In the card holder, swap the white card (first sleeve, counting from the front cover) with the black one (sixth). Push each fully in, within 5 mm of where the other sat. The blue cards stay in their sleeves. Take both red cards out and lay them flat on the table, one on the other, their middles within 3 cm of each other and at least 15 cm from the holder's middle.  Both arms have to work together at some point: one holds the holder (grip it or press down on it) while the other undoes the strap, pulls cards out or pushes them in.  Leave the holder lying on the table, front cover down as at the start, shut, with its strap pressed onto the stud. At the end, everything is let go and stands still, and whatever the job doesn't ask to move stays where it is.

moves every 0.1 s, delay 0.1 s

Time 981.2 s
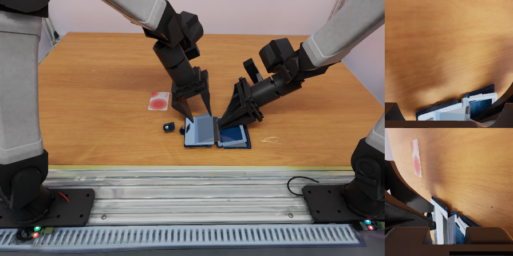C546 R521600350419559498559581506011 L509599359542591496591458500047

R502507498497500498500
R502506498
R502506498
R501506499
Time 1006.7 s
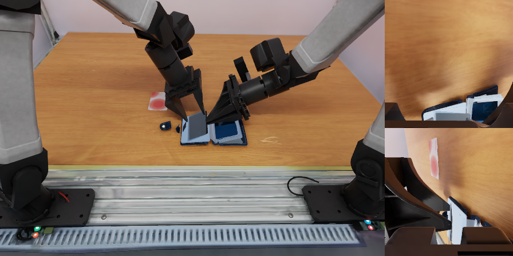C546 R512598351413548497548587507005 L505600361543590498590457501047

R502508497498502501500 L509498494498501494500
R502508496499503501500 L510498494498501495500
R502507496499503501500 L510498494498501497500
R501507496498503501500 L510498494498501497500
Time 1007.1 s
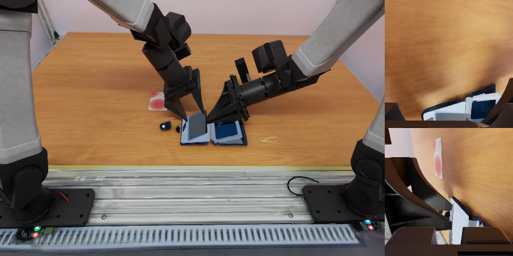C546 R512597351410544496544590507005 L505600361546589498589454501047

R501507497498502501500 L510498494498501497500
R501507497498502501500 L510498494498501497500
R501507497 L510498494498501497500
R501507496499503498500 L510498494498501497500
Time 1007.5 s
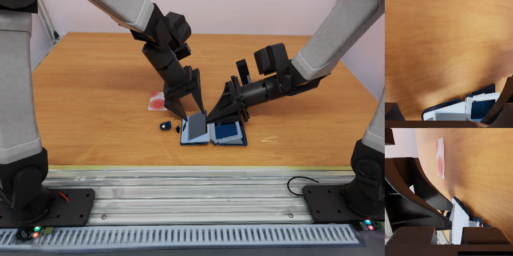C546 R512597351408540496540592506005 L505600361546589498589454501047

R501507497499503497500 L510498494498501497500
R501507497499503497500 L510498494498501497500
R501507497499503497500 L510498494498501497500
R501507497499503497500 L510498494498501497500
R501507497499503497500 L510498494498501497500
R501507497499503497500 L510498494498501497500
R501507497499503497500 L510498494498501497500
R501507497499503497500 L510498494498501497500
R501507497500503497500 L510498494498501497500
R501507497500503497500 L510498494498501497500
R501507497500503497500 L510498494498501497500
R501507497499502497500 L510498494498501497500
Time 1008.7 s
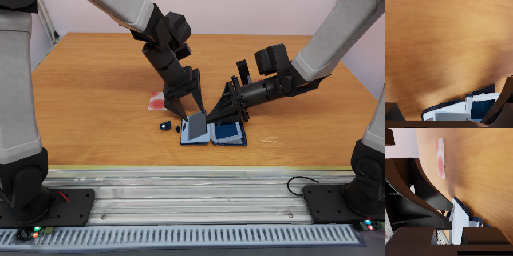C546 R512597351408539496539592506005 L505600361546589498589454501047

R501507497499502497500 L510498494498501497500
R500506497500502498500 L509498494498501495500
R500504497500503499500 L509497494498501493500
R499504497 L509497494497501491500
R499504497499502500500 L508497494497501491500
R499503498 L508497494498501491500
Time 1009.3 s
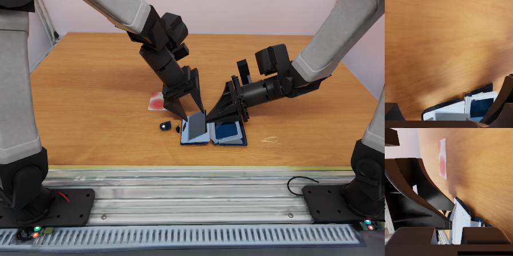C546 R511597351408538497538592506005 L505599361550586498586450501047

R499504498499502500500 L508497494498501492500
R499503498499503500505 L508497494498501492500
R499503497499503500505 L507497494497501492500
R499504497499503499500 L507497494497501492500
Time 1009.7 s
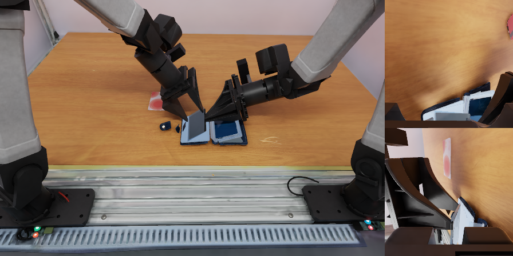C546 R511595351406534496534594507008 L505599361557582499582443501047

R499506497499503499500 L507497494498501492500
R499506497499503499500 L506498493498501492500
R499507497498503499500 L506498493498501493500
R499508496499503498500 L506499493497501495500
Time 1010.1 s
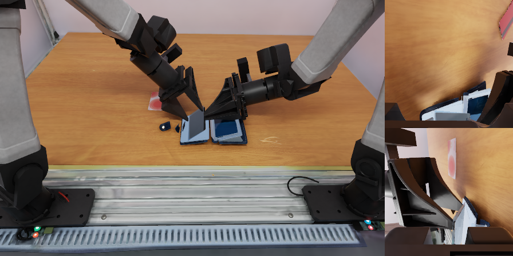C546 R510594351405531496531595506010 L505598362563578499578437501047

R499509496499503497500 L506499493497501497500
R499509496499503497500 L506499493497501498500
R499509496500503497500 L506499493497501498500
R499509496500503496500 L506500493497501498500
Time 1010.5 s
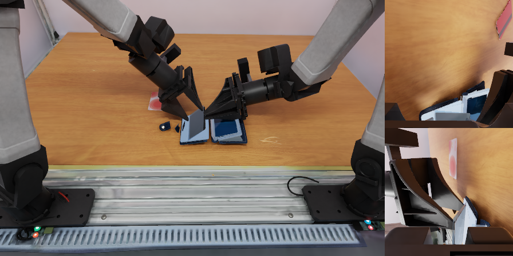C546 R510593351405530496530595505010 L505598362565576499576435501047

R499510496500502496500 L506500493497501498500
R499510496500502496500 L506500493497501499500
R499509497500502496500 L506500493497501499500
R499509497500502496500 L506500493497501499500
R499509497500502496500 L506500493497501499500
R499509497500502496500 L506499494497501499500
R499509497500502496500 L506500493497501499500
R499509497500502496500 L506499494497501499500
R499509497500502496500 L506500493497501499500
R499509497500502496500 L506500493497501499500
R500511497500502495500 L506499494497501499500
R502513497500502493500 L506499493497501499500
R503515497500502491500 L507500494497501502500
R504516497502502490500 L507501494497501505500
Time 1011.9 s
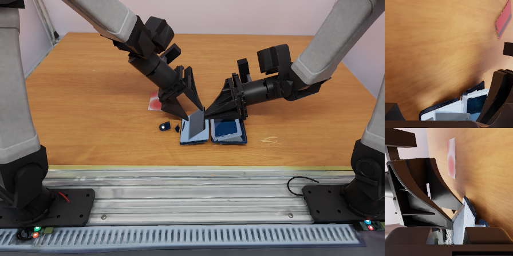C546 R510594351405531495531595503009 L505598362565576499576435501047

R505518497503503490500 L508502494498501508500
R505519498504503489500 L509502495498500510500
R505518500505504488500 L509501498498500510500
R505517502506504486500 L509501500498499510500
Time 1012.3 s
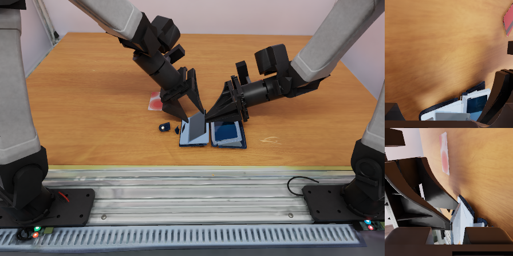C546 R511595349407535492536593500009 L505599360558582498582442500047

R504516505507504486500 L509500502498499509500
R504516505508503486500 L509501503499499508500
R505516505508503486500 L509501503499498508500
R505516505508503486500 L509501503499498508500
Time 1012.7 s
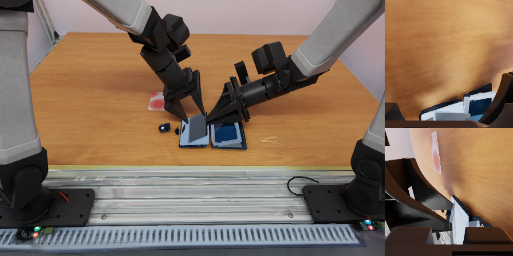C546 R512596349410543492543590499009 L505599359549587497587451499047

R505516505508503486500 L509501503499498508500
R505516505508503486500 L509501503499498508500
R507514505508503488500 L509501503499498505500
R509513505508502490500 L509500503499498503500
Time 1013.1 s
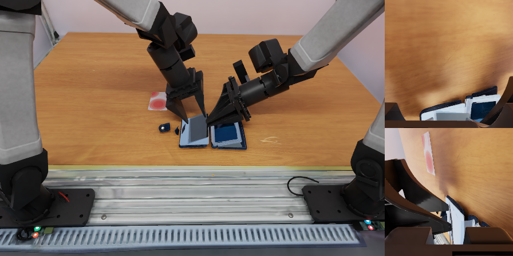C546 R512598349414550492551586500009 L506600359541591497591459499047

R511510504508502491500 L508500503
R512506504507502493500 L508500503
R512503504507501495500 L507500503
R513503504506501496500 L505500503
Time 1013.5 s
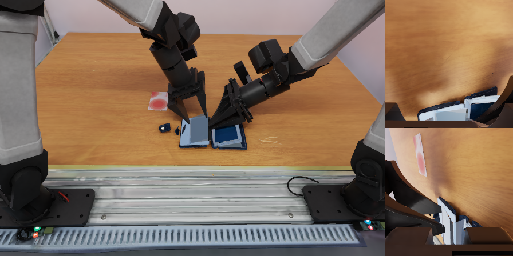C546 R514600349417556494556583501009 L507600359540592496592460499047

R511503503505501496500 L504500503
R508502503505501497500 L502500503
R507501503505501498500 L500500503
R506501502504501498500 L500500503
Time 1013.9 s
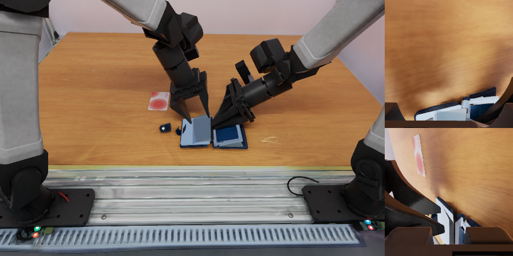C546 R516600349418557494557582503009 L508600359539592496592461501047

R506501502504501498500 L500500503
R506501502504501497500 L500500503
R505502501503501498500
R504502500 L498501500
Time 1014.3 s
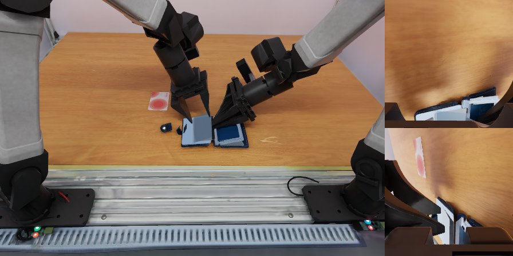C546 R516600350419558496558581505009 L508600360539592496592461502047

R503503498 L497502500
R503503497 L497502500
R503502497 L497502500
R502502496 L497502500
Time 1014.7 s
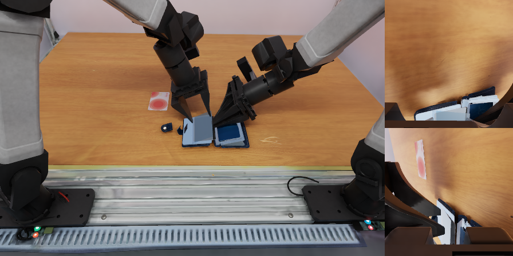C546 R516600351419559498558581506009 L509600360540592496592460502047

R502503495 L496502501
R502503495 L496503501
R501503495 L496502501
R501502496 L496502501
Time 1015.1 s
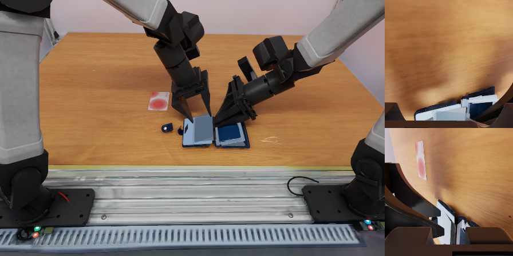C546 R517600351419559499558581506009 L509600359540591495592460502047

R501502497 L496502501
R500501497 L496502501
R500501497 L496502501
L496502501
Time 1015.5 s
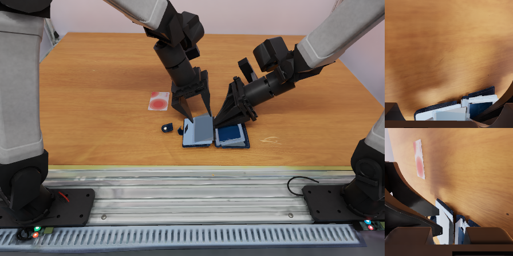C546 R517600350419559498559581506009 L509600359540591495591460501047

L496502501
L496502501
L497502501
L497502501
L498501501
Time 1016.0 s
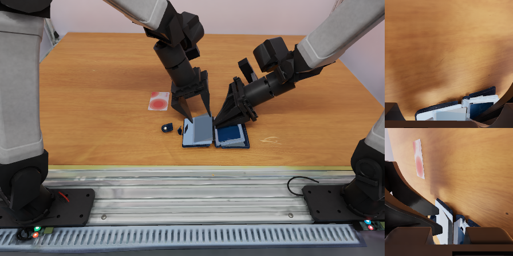C546 R517600350419559498559581506009 L509600359540592496592460501047

L498501501
hold
hold
hold
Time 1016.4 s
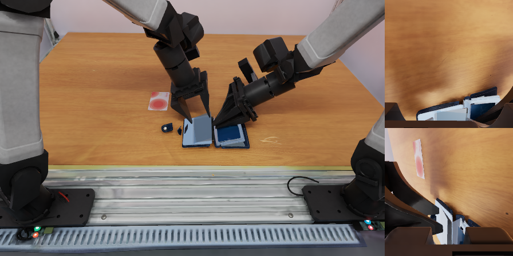C546 R517600350419559498559581506009 L508600359539592496592461501047

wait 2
R502499500
R504497500
R505496500
R506495502
R505496503
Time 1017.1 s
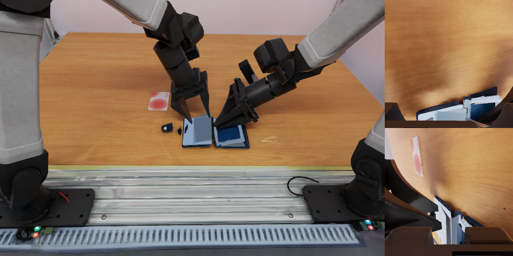C546 R518600349419559496559581503009 L508600359539592496592461501047

R504497504503500500500
R504498504503500500500
R504499504503500500500
R504500504504500500491
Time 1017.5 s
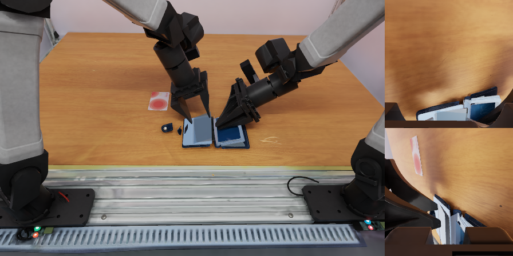C546 R519600349419558496558581503009 L508600359539592496592461501047

R504501504503500500491
R503502503503500499500
R501502504503500500500
R500502503
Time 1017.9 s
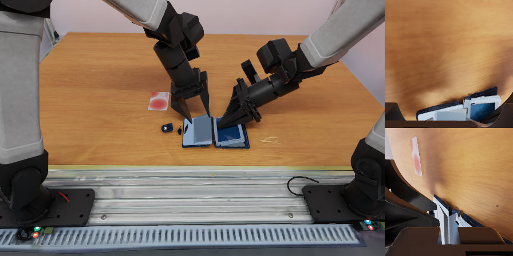C546 R519600349419558496558581503000 L508600359539592496592461501047

R499503503
R499503503
R499503502
R500503502
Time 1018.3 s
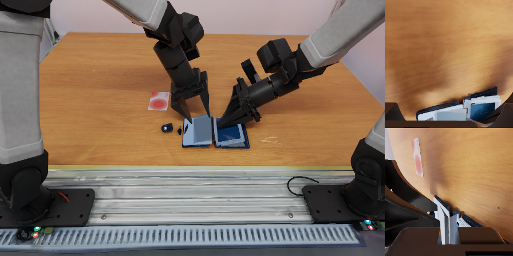C546 R519600350419558497558581505000 L508600359539592496592461501047

R500503502
R500503502
R500503502
R501503502
R501504501
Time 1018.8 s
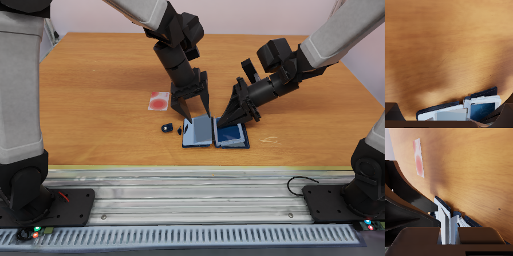C546 R519600350418558497558582505000 L508600359539592496592461501047

R501503501
R501503501
R500501501
hold
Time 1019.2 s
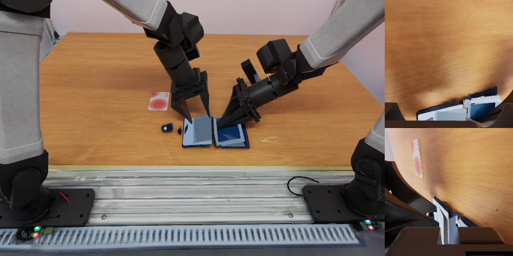C546 R519601350419558497558581505000 L508600359539592496592461501047

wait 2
R499501501
R498502500
R497502501
R496503500
R496503499
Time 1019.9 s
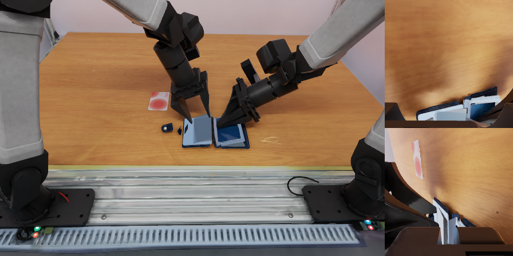C546 R519601351419558498558581506000 L508600359539592496592461501047

R496503499
R495503498
R495504498
R496504498
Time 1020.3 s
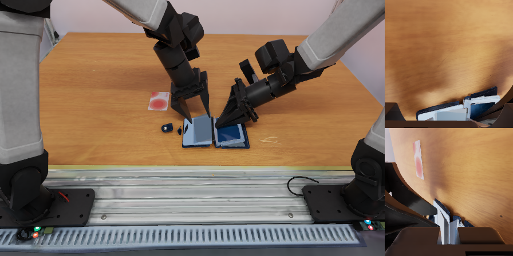C546 R518601351418558498557582507000 L508600359539592496592461501047

R498503498
R498503498
R497502498
R496502498
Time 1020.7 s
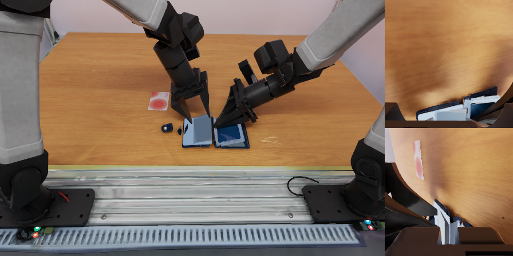C546 R517602351418558498557582506000 L508600359539592496592461501047

R496502499
R495501499
R495501499
R495501499
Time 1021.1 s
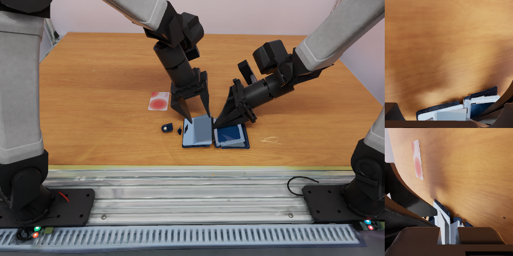C546 R517602351419558498558581505000 L508600359539592496592461501047

R495501499
R495501499
R495501499
R495501499
R495501499
R496501499
R496501499
R495501499
R496500499
R496500499
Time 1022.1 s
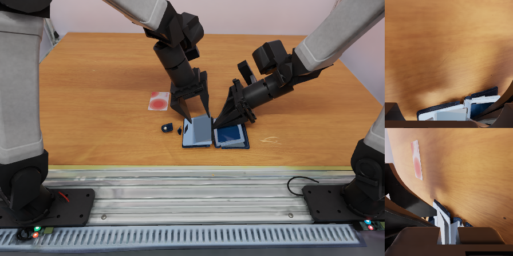C546 R517602351419558498558581505000 L508600359539592496592461500047

R496500499
R496500499
R496500499
R496500499
R496500499 L501499499500500497500
R496500499 L501498499500500494500
R496500499 L501498499499500493500
R496500499 L501497499498500492500
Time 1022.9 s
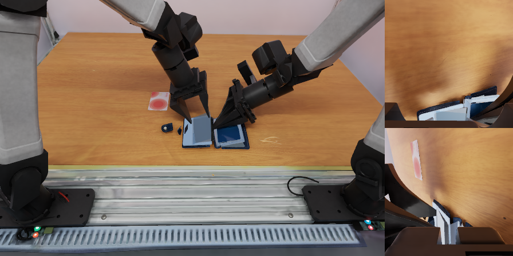C546 R517602351419558498558581505000 L508600359541591497591459500047

R496499499 L501497499499500491500
R495498499500499502500 L500497499499500491500
R495498499500499503500 L500497499499500492500
R494497499500499504500 L500497499498500492500
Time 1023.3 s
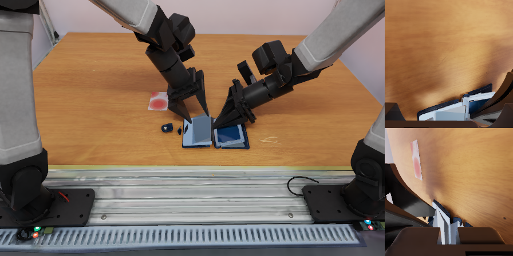C546 R517602351419558498558581505000 L507599359548587497588452500047

R495496499500500505500 L501497499498500491500
R495496499499500505500 L502497498498501491500
R495495499498499505500 L502497498499500491500
R495495498498499505500 L502496498499500491500
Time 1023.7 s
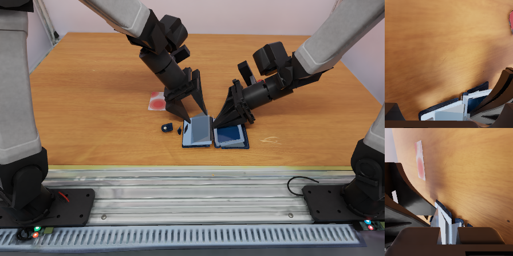C546 R516602351417555499555583506000 L507599360555583497583445501047

R494494499499499506500 L502497499499500494500
R494494498499499506500 L503497499499501496505
R495493498499499506500 L506495498499502496500
R495493498499499507500 L505496498499501497500
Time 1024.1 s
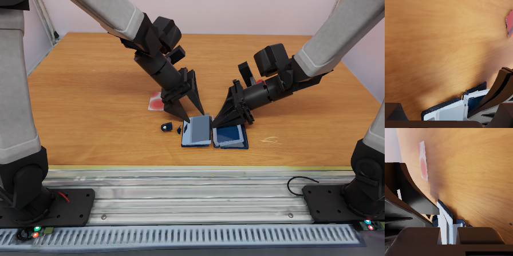C546 R515602351415552500552585505000 L505599360559581497581441502043

R495493498499498507500 L507495497499502497500
R495493497498498507500 L507496497499502497500
R495493497499498507500 L507495497499502497500
R495493497499498507500 L507496497499502497500
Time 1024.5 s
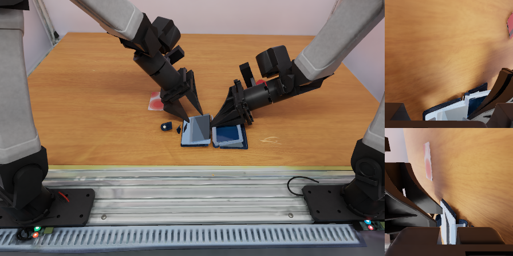C546 R515601351412547500547588505000 L505599360558581498581442503040

R495494497499498505500 L507495497499502497500
R495495497498498503500 L507495497499502497500
R496496498 L507495497499502497500
R496496498 L507495497499502497500
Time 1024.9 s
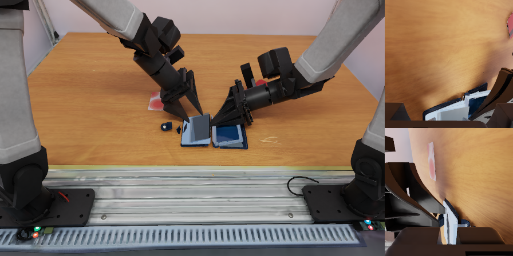C546 R514600351410544500544590505000 L505599360558581498581442503040

R496496498 L507495497499502497500
R496496498 L507496497499502497500
R496496498 L507495497499502497500
R496496498 L507495497499502497500
R496496498 L507495497499502497500
R496496498 L507495497499502497500
R496496498 L507495497499502497500
R496496498 L507495497499502497500
R496496498 L507495497499502497500
R496496498 L507495497499502497500
R496496498 L507495497499502497500
R496496498 L506496497499502495500
R496496498 L506496497499502493500
R496496498 L505496496499502491500
R496496498 L504497497500502491500
R495495498500498503500 L504498496500502491500
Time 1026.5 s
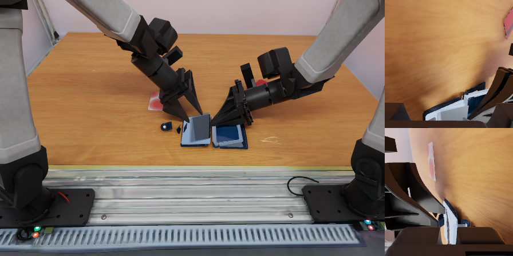C546 R514600351410544500544590504000 L505599360562578498578438503040

R494494498500498504500 L504498496499502492500
R494493498500498504500 L503498496499502492500
R494493498500498504500 L503498497499502492500
R493492498500498504500 L503498496499502491500
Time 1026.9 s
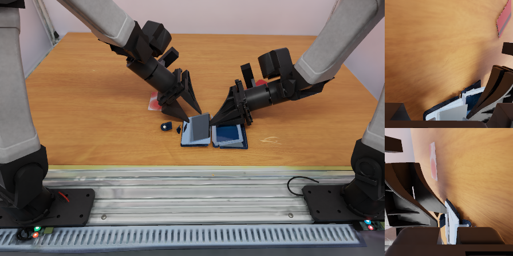C546 R514600351409542500542591504000 L504599360568574498574433502040

R493492498499498505500 L504498497499502491500
R493492498499498504500 L504498497499502492500
R493493498499498504500 L504498496499502492500
R492492499500499504500 L505498496498502494500
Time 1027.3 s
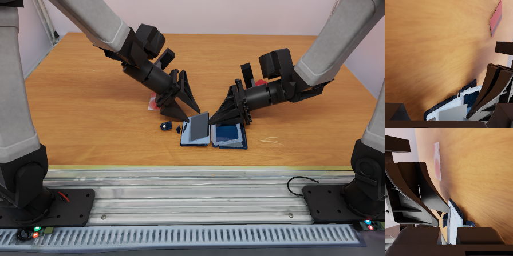C546 R513599351408538500538592505000 L504598361574567499567426502040

R492492498500499504500 L505499496498502496500
R492493498499499503500 L505499496498502497500
R492495498499499503500 L505499496498502497500
R494497498 L505499496498502497500
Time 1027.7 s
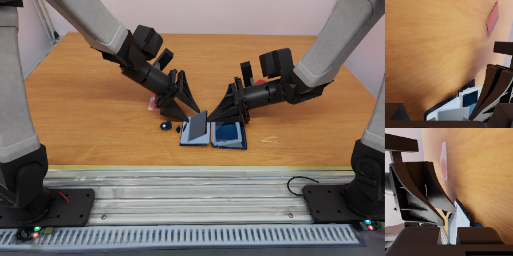C546 R512597351406535500535594505000 L504598361575566499566425501040

R495498498 L505499496498502498500
R495499498 L505499496498502498500
R495499499 L505499496498502498500
R496499498 L505499496498502498500
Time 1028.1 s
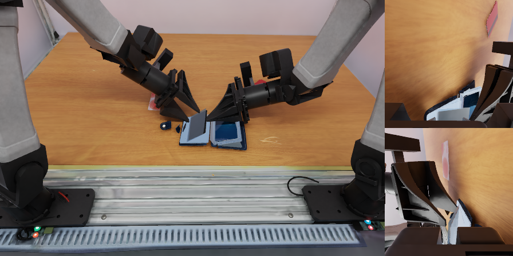C546 R512596351406533499533594504000 L504598361576565499565424501040

R496499499 L506499496498502498500
R496499499 L505499496498502498500
R496499499 L505499496498502498500
R496500499 L505499496498502498500
R496500499 L505499496498502498500
R496500499 L505499496498502498500
R496500499 L505499496498502498500
R496500499 L505499496498502498500
R496500499 L505499496498502498500
R496500499 L505499496498502498500
R495499499501499499514 L505499496498502498500
R494499499501499499506 L505499496498502498500
R494498500501499499506 L505499496498502498500
R493499501 L505499497498502498500
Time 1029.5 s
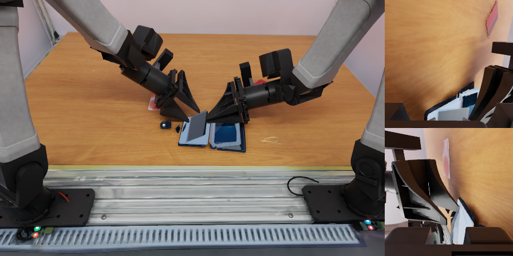C546 R511596350405532497532595504005 L504598361576565499565424502040

R494498504502501499507 L505500497
R494498505502502499506 L505500497
R493498506502502499507 L504500497
R493498506502502499506 L504500497
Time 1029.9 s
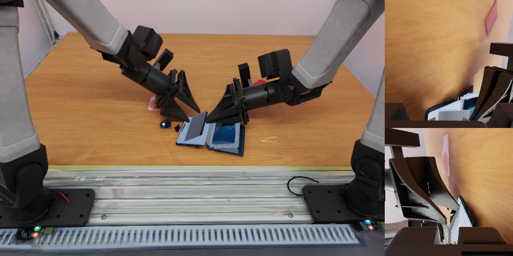C546 R511596349405532496532595503003 L504598360576565498565424502040

R493498507503502499500 L504500497
R493499507504502499500 L504500498
R494499508504502499500 L504500498
R494499508504502499500 L504500498
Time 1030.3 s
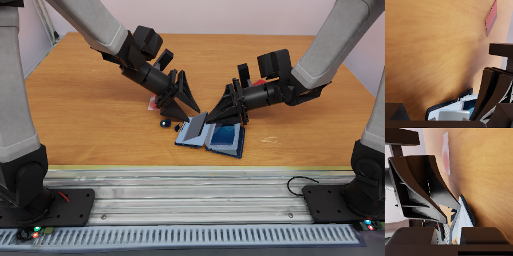C546 R511596349405532495532595502005 L504598360577564498564423502040

R494499509504502498500 L504500498
R494499509504502498500 L504500498
R494499509504503499500 L504500498
R494499510504503499500 L504500498
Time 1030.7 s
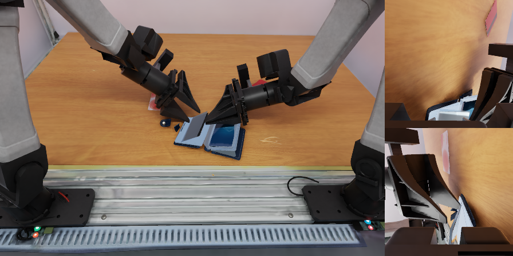C546 R511596348405532494532595502005 L504598360577564498564423502040

R495499510504503499500 L504500498
R495500510504503498500 L504500498
R495500510504503498500 L504500498
R495500510504503498500 L504500498
R495499511504503498500 L504500498
R495499511504503498500 L504500498
R495499511504503498500 L504500498
